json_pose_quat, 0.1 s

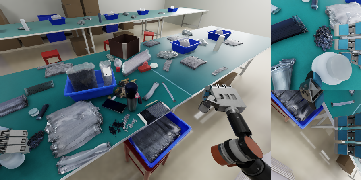R 561 -384 162, 15 -5 -99, -73 67 -14, 41, tips -99 -62 138, -102 -116 138, -77 -133 135, -51 -149 132. L 325 569 75, 28 22 -93, 73 -68 5, 48, tips -100 58 140, -110 133 142, -74 133 134, -44 143 128. Base. Head 0 41. Camera 126 1 652, 75 0 -66, 0 -100 1
{"right": {"position": [0.561, -0.384, 0.162], "rotation": [0.059, -0.403, 0.912, -0.052], "gripper": 0.041, "thumb": [-0.099, -0.062, 0.138], "index": [-0.102, -0.116, 0.138], "middle": [-0.077, -0.133, 0.135], "ring": [-0.051, -0.149, 0.132]}, "left": {"position": [0.325, 0.569, 0.075], "rotation": [0.047, -0.901, -0.395, -0.176], "gripper": 0.048, "thumb": [-0.100, 0.058, 0.140], "index": [-0.110, 0.133, 0.142], "middle": [-0.074, 0.133, 0.134], "ring": [-0.044, 0.143, 0.128]}, "base": [0.000, 0.000, 0.000], "head": [0.000, 0.717]}

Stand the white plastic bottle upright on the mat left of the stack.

{"right": {"gripper": 0.043, "thumb": [-0.099, -0.063, 0.138], "index": [-0.102, -0.115, 0.137], "middle": [-0.076, -0.132, 0.134], "ring": [-0.050, -0.149, 0.132]}, "left": {"position": [0.297, 0.561, 0.077], "rotation": [0.030, -0.913, -0.367, -0.174], "gripper": 0.047, "middle": [-0.073, 0.132, 0.134], "ring": [-0.044, 0.143, 0.127]}, "base": [0.000, 0.000, 0.001]}
